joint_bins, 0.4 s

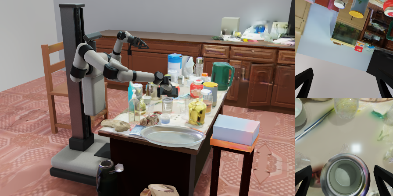R joints -69 18 -66 -71 28 9 -67, 485 91 109, -23 62 -75, 94 34 0, 89. L joints 34 66 126 -141 19 -49 -78, 274 255 404, 93 1 -36, -13 94 -31, 89. Camera 1005 -1714 786, -32 88 -34, 94 34 0

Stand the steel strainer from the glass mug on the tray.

135 124 127 134 122 123 130 237 128 128 128 128 128 128 128 252
